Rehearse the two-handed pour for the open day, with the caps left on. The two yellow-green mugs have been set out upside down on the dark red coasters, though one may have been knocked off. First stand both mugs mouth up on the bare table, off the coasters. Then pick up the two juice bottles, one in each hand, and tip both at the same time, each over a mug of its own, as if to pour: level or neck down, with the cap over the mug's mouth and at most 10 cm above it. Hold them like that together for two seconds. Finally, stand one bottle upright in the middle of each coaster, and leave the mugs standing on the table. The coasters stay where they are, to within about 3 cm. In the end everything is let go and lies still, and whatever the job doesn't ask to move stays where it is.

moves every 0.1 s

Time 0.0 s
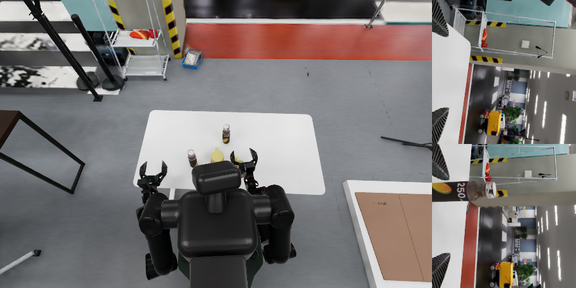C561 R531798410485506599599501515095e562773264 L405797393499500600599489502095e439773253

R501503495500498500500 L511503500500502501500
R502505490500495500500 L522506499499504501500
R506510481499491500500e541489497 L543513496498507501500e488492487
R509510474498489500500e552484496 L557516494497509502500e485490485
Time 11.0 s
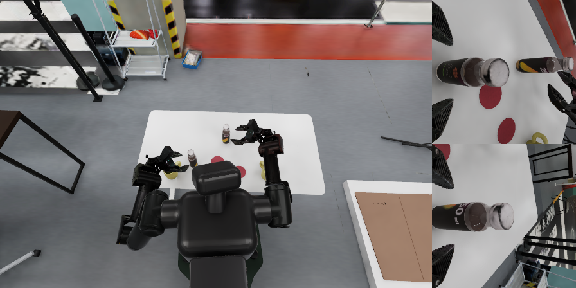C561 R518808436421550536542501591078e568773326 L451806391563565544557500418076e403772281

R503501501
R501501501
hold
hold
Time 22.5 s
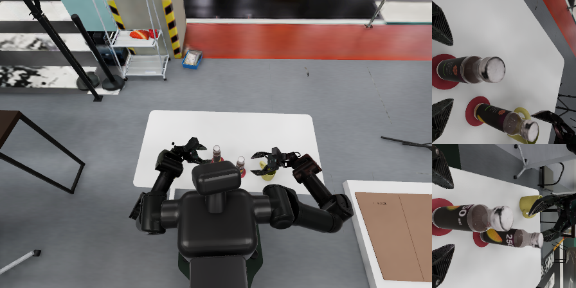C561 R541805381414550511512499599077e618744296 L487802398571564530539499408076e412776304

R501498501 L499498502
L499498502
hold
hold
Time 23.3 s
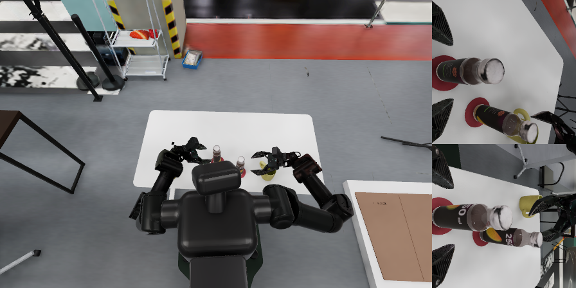C561 R542805382414550511512499599077e618744296 L487802398571564530539500408076e412776305

hold
hold
hold
hold
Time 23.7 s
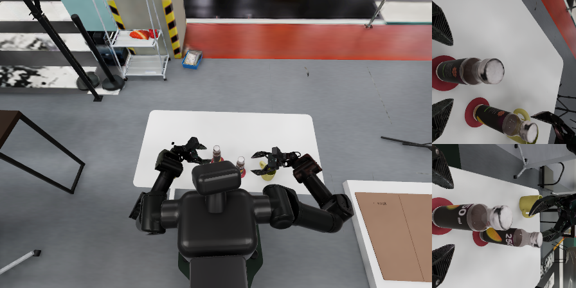C561 R542805382414550511512499599077e618744296 L487802398571564530539500408076e412776305

hold
hold
hold
hold
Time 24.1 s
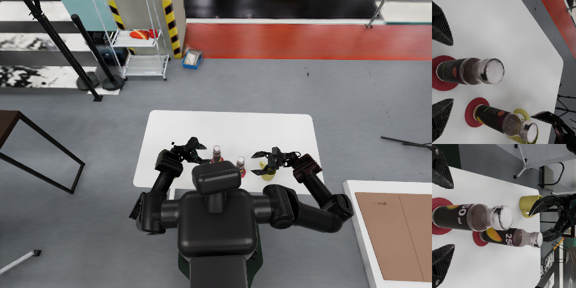C561 R542805382414550511512499599077e618744296 L487802398571564530539500408076e412776305

done
